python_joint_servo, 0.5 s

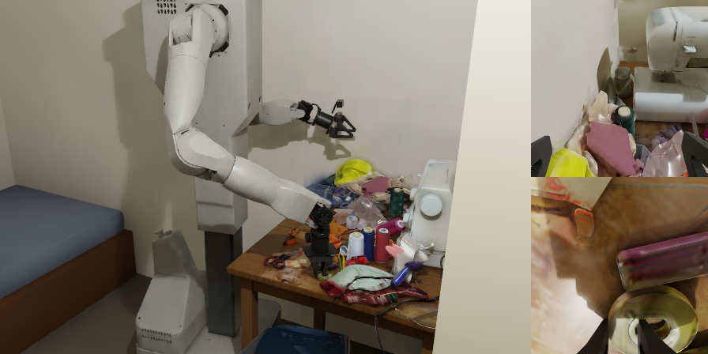R joints -15 -44 49 77 45 4 60, 460 -328 16, 1 1 -100, 88 48 2, 19. L joints -30 4 4 -126 3 27 0, 454 259 329, 94 3 -35, 2 -100 -2, 90. Torso joints -101. Base. Camera 745 -1813 894, -28 90 -34, 95 30 0
right.servo_j([-0.262, -0.772, 0.847, 1.339, 0.793, 0.061, 1.043])
right.gripper.move(0.019)
left.servo_j([-0.520, 0.061, 0.067, -2.200, 0.060, 0.469, 0.003])
left.gripper.move(0.090)
torso.move(-0.101)
base.move(0.000, 0.000, 0.000)

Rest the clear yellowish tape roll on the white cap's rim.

right.servo_j([-0.256, -0.794, 0.835, 1.398, 0.778, 0.046, 1.079])
right.gripper.move(0.000)
left.gripper.move(0.089)
